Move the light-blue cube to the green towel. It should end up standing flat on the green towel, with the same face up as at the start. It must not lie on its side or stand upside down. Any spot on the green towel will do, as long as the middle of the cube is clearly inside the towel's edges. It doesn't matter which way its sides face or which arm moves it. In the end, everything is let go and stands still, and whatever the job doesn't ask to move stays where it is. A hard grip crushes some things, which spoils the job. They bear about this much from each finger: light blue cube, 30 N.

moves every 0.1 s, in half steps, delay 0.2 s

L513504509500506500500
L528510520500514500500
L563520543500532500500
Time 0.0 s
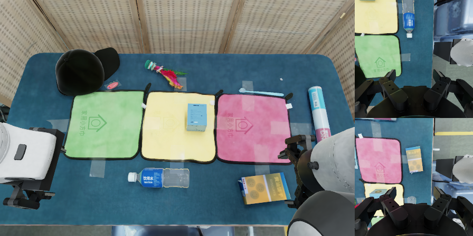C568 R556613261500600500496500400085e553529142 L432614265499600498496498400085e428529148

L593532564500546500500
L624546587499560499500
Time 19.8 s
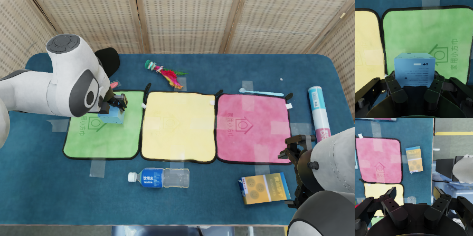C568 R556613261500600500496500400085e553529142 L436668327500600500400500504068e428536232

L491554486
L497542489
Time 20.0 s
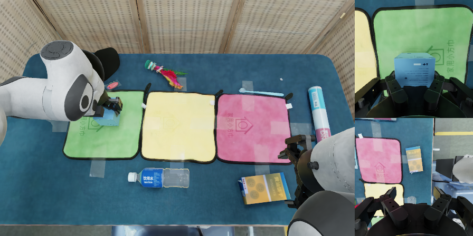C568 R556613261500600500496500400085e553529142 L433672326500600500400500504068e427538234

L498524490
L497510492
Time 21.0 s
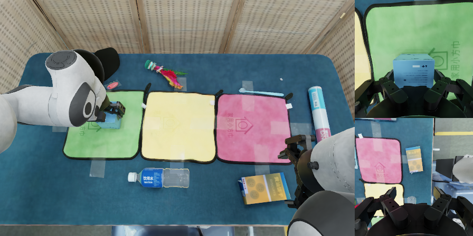C568 R556613261500600500496500400085e553529142 L433677326501600500400501505085e426539236

L497394476
L500382473
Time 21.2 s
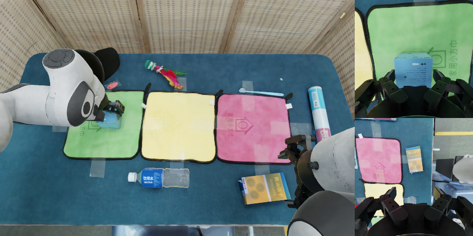C568 R556613261500600500496500400085e553529142 L433672326500600502400500506085e427537233

L501390472
L504402471
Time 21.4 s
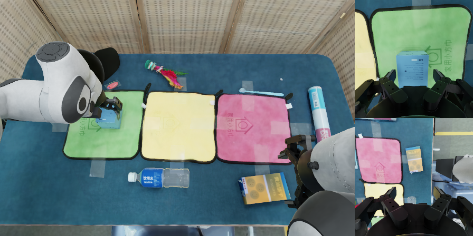C568 R556613261500600500496500400085e553529142 L432665326500600502400499506085e427534229

L503434473
L503462473494500497500
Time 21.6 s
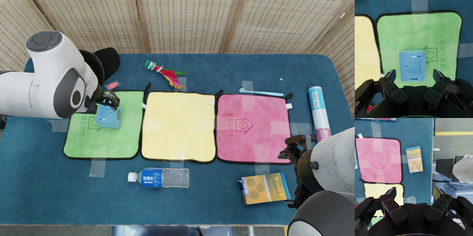C568 R556613261500600500496500400085e553529142 L432657326499600502400499506085e428532225

L503484476494500497500
L503494476494498497500
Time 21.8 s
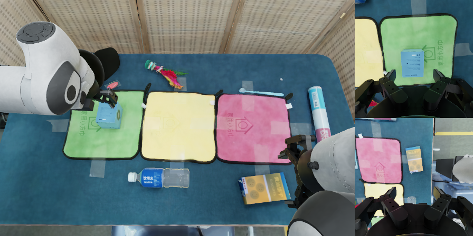C568 R556613261500600500496500400085e553529142 L432654326499600503400499506085e428530223

L503494476493498499500
L502494477493500499500
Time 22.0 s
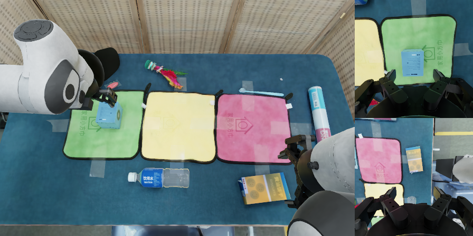C568 R556613261500600500496500400085e553529142 L432653326499600502400499506085e428530222

L502492480
L501492487
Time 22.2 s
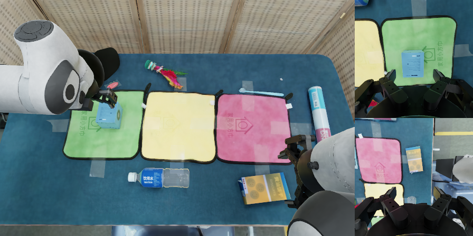C568 R556613261500600500496500400085e553529142 L432654324500600501400499506085e428530222

L500492492
L500494494
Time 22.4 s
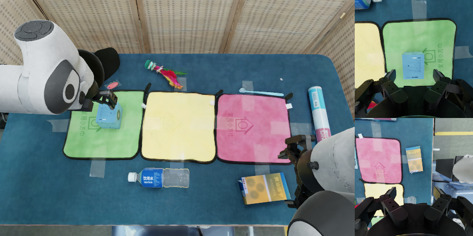C568 R556613261500600500496500400085e553529142 L433653323500600500400500506085e428530222

hold
hold
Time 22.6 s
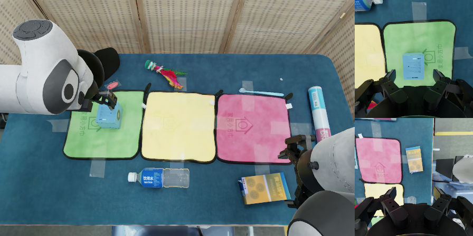C568 R556613261500600500496500400085e553529142 L433653323500600499400500506085e428529221

hold
hold
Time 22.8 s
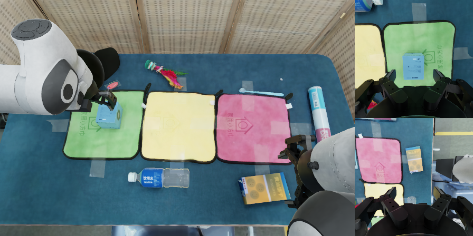C568 R556613261500600500496500400085e553529142 L433652323500600499400500506085e428529221

hold
hold
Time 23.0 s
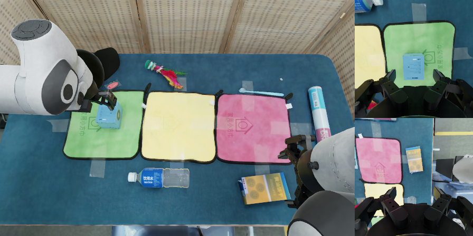C568 R556613261500600500496500400085e553529142 L433652322500600499400500506085e428529221

hold
hold
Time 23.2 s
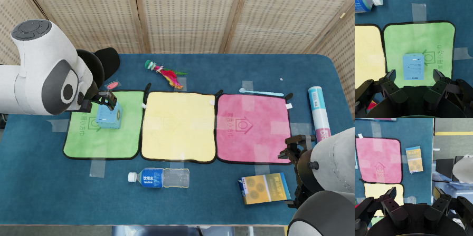C568 R556613261500600500496500400085e553529142 L433652322500600499400500506085e428529221

hold
hold
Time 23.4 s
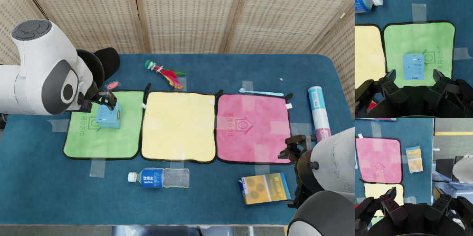C568 R556613261500600500496500400085e553529142 L433652322500600499400500506085e428529221

hold
hold
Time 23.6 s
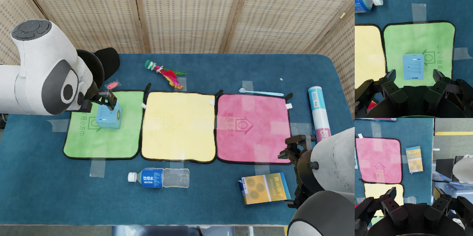C568 R556613261500600500496500400085e553529142 L433652322500600499400500506085e428529221

hold
hold
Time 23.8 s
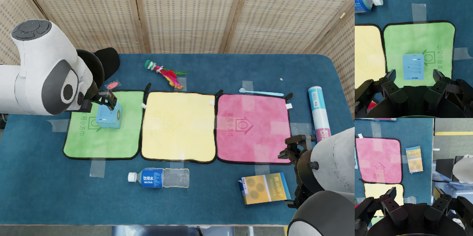C568 R556613261500600500496500400085e553529142 L433652322500600499400500506085e428529221

hold
hold
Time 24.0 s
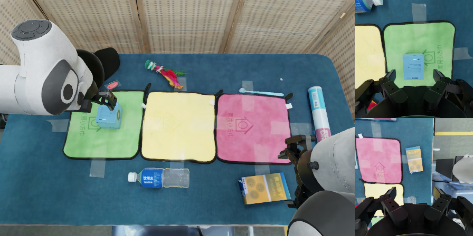C568 R556613261500600500496500400085e553529142 L433652322500600499400500506085e428529221

done
